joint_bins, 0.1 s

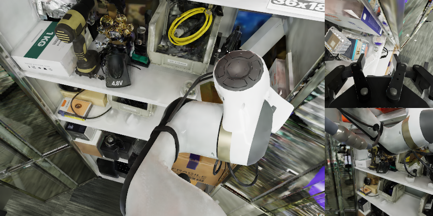R joints -8 5 -13 -112 -20 145 71, 636 -280 402, 36 -35 -87, -93 -24 -29, 62. Camera 272 -87 946, 53 8 -84, 17 -99 1

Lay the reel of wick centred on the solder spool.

127 131 128 129 129 129 128 182
